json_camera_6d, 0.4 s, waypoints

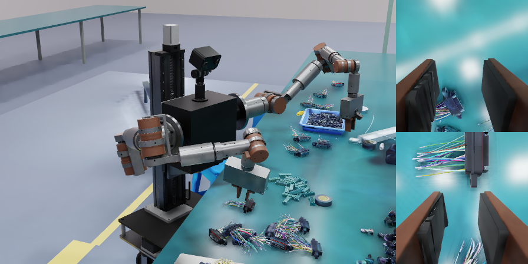R 158 219 1647, -3 73 69, 91 31 -29, 23. L 692 -20 2160, 2 95 31, -66 24 -71, 31. Base. Camera 861, 0 -94 -34
{"right": {"position": [0.158, 0.219, 1.647], "rotation": [0.418, -0.615, 0.669, 0.908, 0.305, -0.286], "gripper": 0.023}, "left": {"position": [0.692, -0.020, 2.160], "rotation": [0.751, 0.192, -0.632, -0.660, 0.244, -0.710], "gripper": 0.031}, "base": [0.000, 0.000, 0.000]}

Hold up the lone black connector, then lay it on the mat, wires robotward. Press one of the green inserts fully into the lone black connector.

{"right": {"position": [0.158, 0.219, 1.647], "rotation": [0.418, -0.615, 0.669, 0.908, 0.305, -0.286], "gripper": 0.023}, "left": {"position": [0.701, -0.042, 2.095], "rotation": [0.748, 0.088, -0.658, -0.636, 0.380, -0.672], "gripper": 0.031}, "base": [0.000, 0.000, 0.000]}
